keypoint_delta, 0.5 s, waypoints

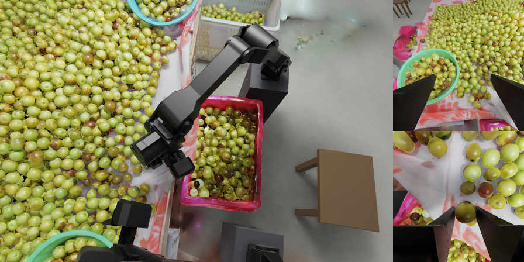R -90 678 161, -21 97 -11, -53 -1 85, 30. L -173 459 -68, -76 64 14, 18 0 98, 86. Camera 735, 0 94 33, 100 0 0

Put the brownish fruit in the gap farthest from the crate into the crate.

R616504540497499503503499496 L500500500500500500500500500
